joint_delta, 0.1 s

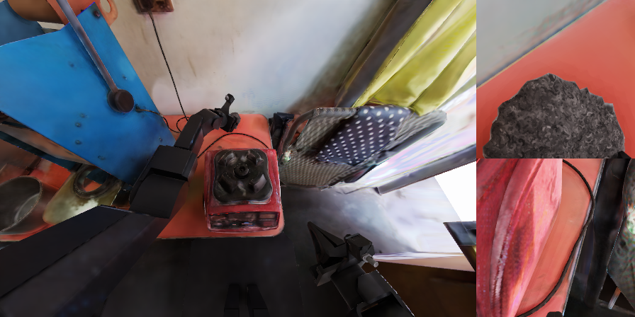R joints 18 48 84 -139 14 -69 26, 256 -146 892, 86 26 -44, 29 -96 0, 0. L joints 36 -1 -14 49 6 -29 -35, 724 52 758, 59 -47 -66, -62 -79 1, 54. Torso joints 73. Base. Camera 219 26 1277, 50 0 -86, 0 -100 0

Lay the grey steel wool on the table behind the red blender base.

L505502496477494501516498 B500500500
